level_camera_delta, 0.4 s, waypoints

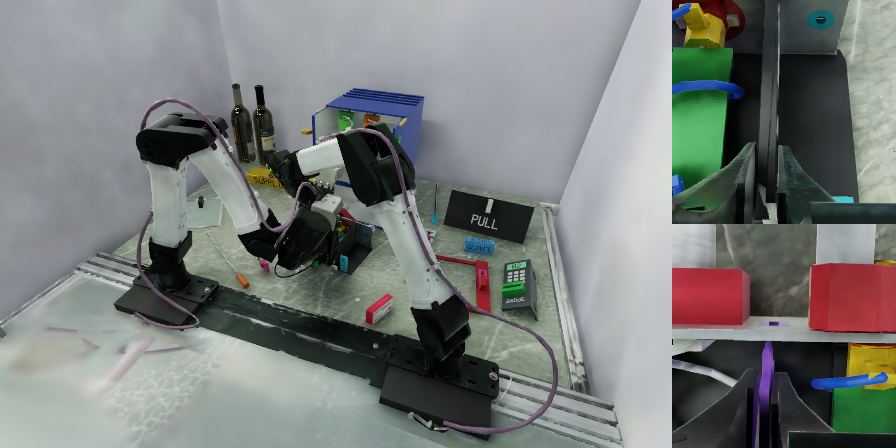R -37 573 827, 37 74 56, 85 -3 -53, 4. L -2 559 711, 52 25 82, 84 0 -54, 8. Camera 627, 0 58 82, 100 0 0

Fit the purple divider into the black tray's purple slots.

R500498501497500503496 L499504499499501501492
